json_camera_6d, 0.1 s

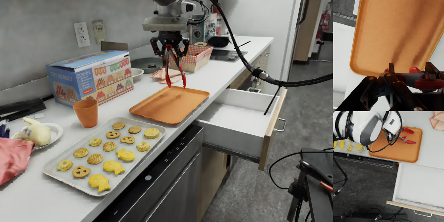R 18 -175 812, 6 81 58, -97 -9 23, 50. Camera 577, -5 -89 -46
{"arm": {"position": [0.018, -0.175, 0.812], "rotation": [-0.241, 0.579, -0.779, -0.969, -0.092, 0.231], "gripper": 0.050}}

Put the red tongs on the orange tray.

{"arm": {"position": [0.019, -0.161, 0.816], "rotation": [-0.243, 0.585, -0.774, -0.968, -0.098, 0.230], "gripper": 0.050}}
